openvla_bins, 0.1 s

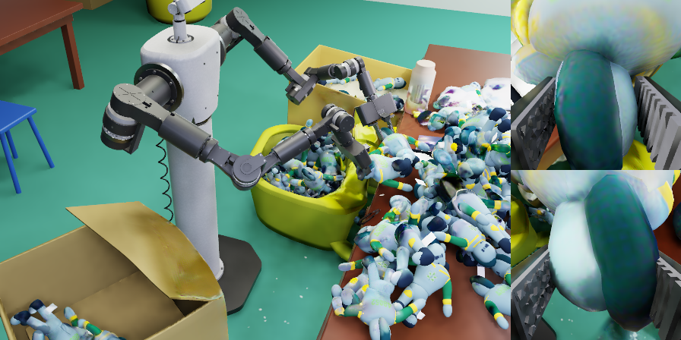R 368 -7 1801, 49 60 64, 43 47 -77, 46. L 494 -136 1978, 39 91 10, -88 41 -24, 43. Camera 1767, 0 -83 -56

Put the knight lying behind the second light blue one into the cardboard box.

126 124 126 128 127 131 0 127 126 127 126 129 126 0
